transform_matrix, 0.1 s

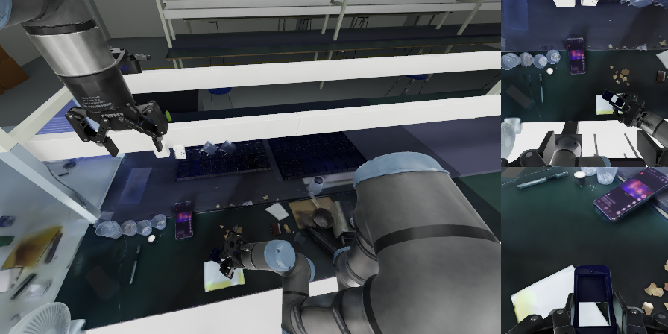R 288 68 32, 30 58 -76, 89 -46 0, 46. L 377 190 518, -1 0 -100, -1 -100 0, 88. Camera 54 0 786, 67 -11 -74, -16 -99 0
right matrix: 0.351 0.886 0.304 0.288 0.669 -0.464 0.581 0.068 0.655 0.000 -0.755 0.032; gripper: 0.046
left matrix: 1.000 -0.005 -0.006 0.377 -0.005 -1.000 0.001 0.190 -0.006 -0.001 -1.000 0.518; gripper: 0.088

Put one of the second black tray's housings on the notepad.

right matrix: 0.296 0.920 0.257 0.250 0.694 -0.392 0.604 0.072 0.656 -0.001 -0.755 0.033; gripper: 0.020
left matrix: 1.000 -0.004 -0.006 0.377 -0.004 -1.000 0.000 0.190 -0.006 0.000 -1.000 0.518
